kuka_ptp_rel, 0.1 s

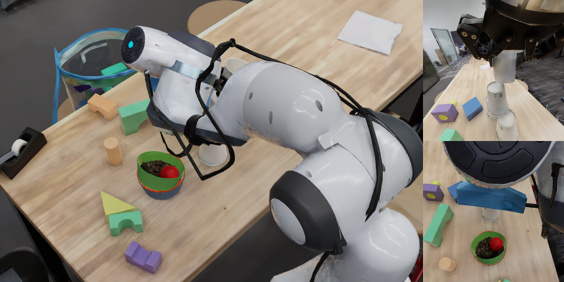R joints -27 -9 28 -123 -45 112 115, 524 -136 256, 7 -70 -71, -99 3 -12, 67. Camera -187 394 1130, 52 -35 -78, -56 -83 0

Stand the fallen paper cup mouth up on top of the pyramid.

PTP_REL {A1 0.37, A2 0.83, A3 0.86, A4 -0.34, A5 -3.06, A6 -0.83, A7 0.71}
GRIP(66.4)
